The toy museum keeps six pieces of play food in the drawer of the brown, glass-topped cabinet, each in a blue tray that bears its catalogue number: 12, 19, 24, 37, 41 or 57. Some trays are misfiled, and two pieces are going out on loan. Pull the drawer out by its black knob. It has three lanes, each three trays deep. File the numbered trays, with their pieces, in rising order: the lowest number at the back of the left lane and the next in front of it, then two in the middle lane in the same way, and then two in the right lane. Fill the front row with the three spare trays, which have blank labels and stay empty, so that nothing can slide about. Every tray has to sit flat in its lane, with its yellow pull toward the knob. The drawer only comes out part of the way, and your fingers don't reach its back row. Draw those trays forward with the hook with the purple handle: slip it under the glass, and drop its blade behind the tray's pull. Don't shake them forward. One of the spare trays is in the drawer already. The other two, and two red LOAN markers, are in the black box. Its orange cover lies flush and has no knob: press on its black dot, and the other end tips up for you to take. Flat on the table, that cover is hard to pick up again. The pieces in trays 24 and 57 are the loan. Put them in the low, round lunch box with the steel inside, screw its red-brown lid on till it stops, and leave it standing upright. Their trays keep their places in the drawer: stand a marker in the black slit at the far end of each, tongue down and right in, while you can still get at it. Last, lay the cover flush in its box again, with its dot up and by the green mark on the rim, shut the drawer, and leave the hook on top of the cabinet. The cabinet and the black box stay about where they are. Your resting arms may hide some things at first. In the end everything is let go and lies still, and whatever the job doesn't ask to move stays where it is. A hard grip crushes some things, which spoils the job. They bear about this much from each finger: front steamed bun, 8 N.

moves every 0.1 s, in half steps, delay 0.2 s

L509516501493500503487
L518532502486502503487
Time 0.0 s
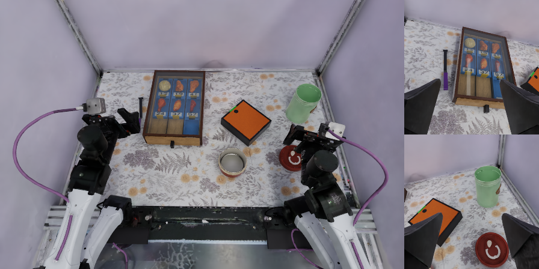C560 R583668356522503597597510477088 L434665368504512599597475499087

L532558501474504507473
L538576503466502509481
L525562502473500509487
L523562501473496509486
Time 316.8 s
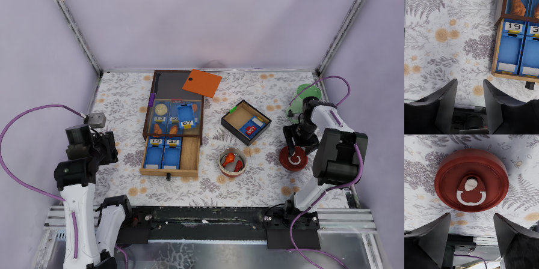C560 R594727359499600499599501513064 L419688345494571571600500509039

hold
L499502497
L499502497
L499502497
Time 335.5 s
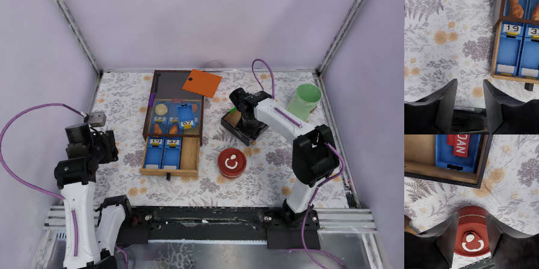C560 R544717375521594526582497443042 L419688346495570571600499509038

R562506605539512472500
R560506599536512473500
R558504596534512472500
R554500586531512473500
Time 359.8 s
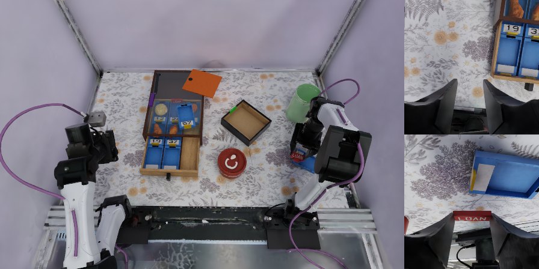C560 R592725358498600496593501462052 L419688346494570571600499509038

R416470532534498495490
R406462540539494494490
R410460545542496493490
R419462546540498492490
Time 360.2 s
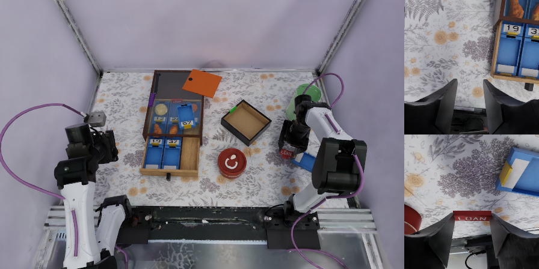C560 R580722361499600508595503468052 L419688346494570571600499509038

R420464549540500492490
R421464550542500493490
R423462551542500493490
R422460552544500494490
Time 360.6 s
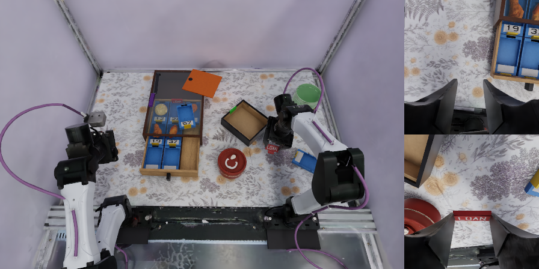C560 R566719365501597524597505475052 L419688346494570571600499509038

R422458557545500496490
R419456560547500497490
R444460552539502498490
R443458556538502500490
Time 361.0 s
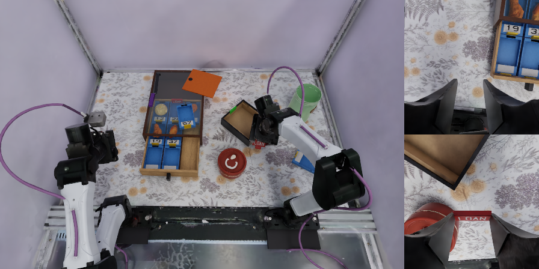C560 R553717370502592539598506482052 L419688346494570571600499509038

R438458560537502502490
R421456566541500502490
R431458561536500504490
R427450570537500505490
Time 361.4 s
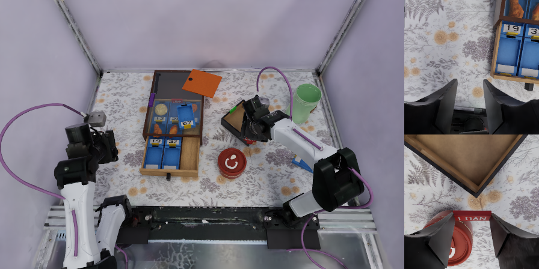C560 R545715374501586551599506487052 L419688346494570571600499509038

R425442578542500505490
R409438584545498507490
R423444570540500508490
R423442570540500508490
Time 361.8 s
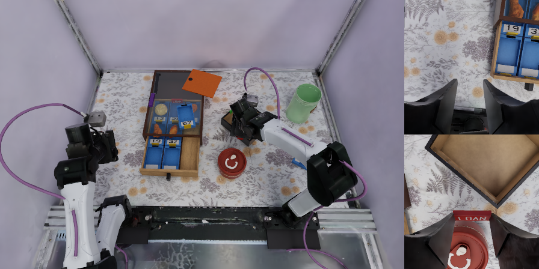C560 R535714379500580559599506492052 L419688346494570571600499509038

R421436573541500509490
R405432580544498509490
R420438568540498508490
R420436568540498508490
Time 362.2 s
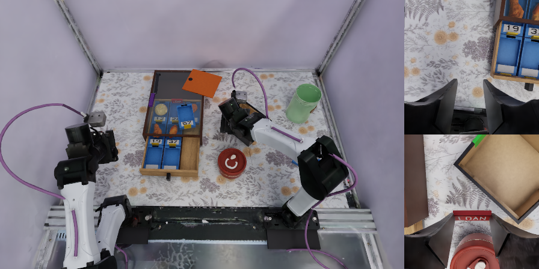C560 R525713385497573568600508496052 L419688346494570571600499509038

R421434569540498508490
R407430576544496509490
R419434565540496508490
R418432562540494508490
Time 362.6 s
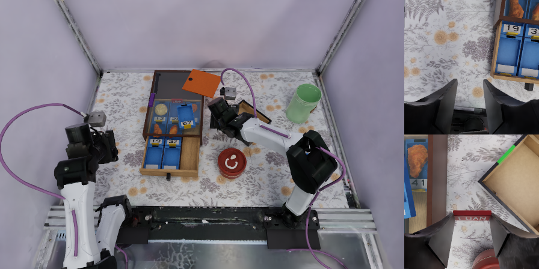C560 R515711392494565576600509500052 L419688346494570571600499509038

R416428563539496510490
R403424571542494512490
R416430558536496511490
R418432555536496511490
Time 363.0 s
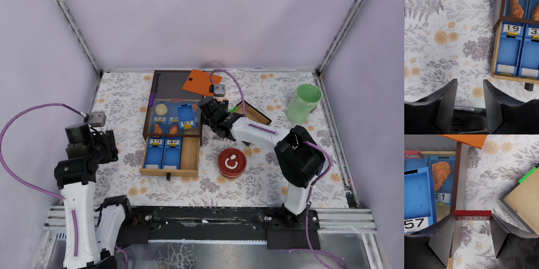C560 R505710398490556582599510506052 L419688346494570571600499509038

R417428557537496512490
R406424563539494513490
R418428552535496512490
R425436547533496511490
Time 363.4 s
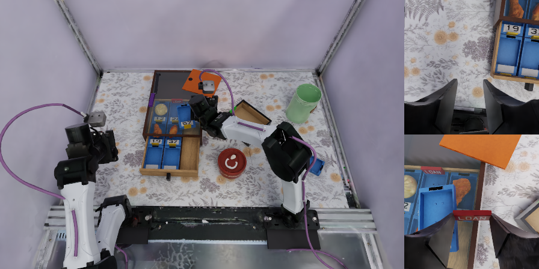C560 R495708405486547587599511511052 L419688346494570571600499509038

R433440543530498512490
R436442542530498512490
R440446538529498511490
R448444531526498512490
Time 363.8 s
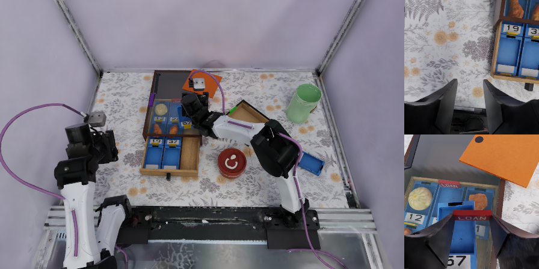C560 R486707410482539590598511515052 L419688346494570571600499509038

R458440525523500512490
R466444521520500513490
R472450518519502512490
R474460515517502511490
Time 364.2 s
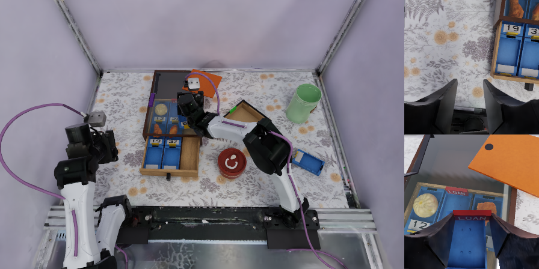C560 R481708413480535592598511517052 L419688346494570571600499509038

R477468514515502510490
R477472514514502509490
R478472512514500509490
R480468509514502509490
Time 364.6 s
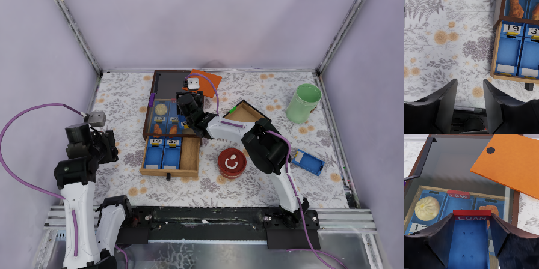C560 R480709414479532592598512518052 L419688346494570571600499509038

R480464509512502507490
R483464508512502507490
R484464507510502506490
R484466507510502506490
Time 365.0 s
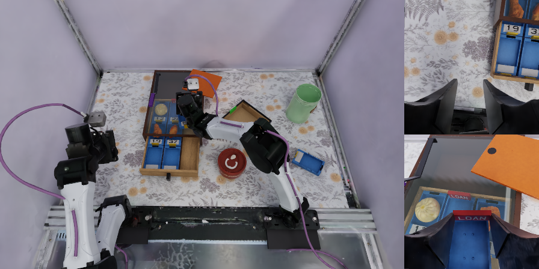C560 R480709415479531593598512518052 L419688346494570571600499509038

R484466507510500506490
R485470505508500505490
R490476505507500504490
R495486504
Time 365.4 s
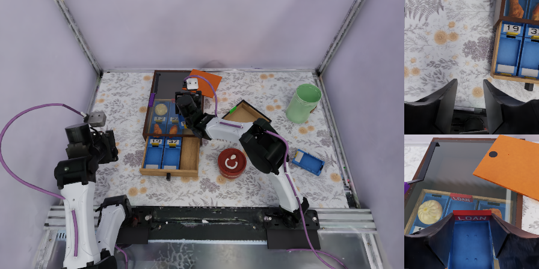C560 R479707415479529594598513518052 L419688346494570571600499509038

R501496503
R502504501
R503506499
R503506499
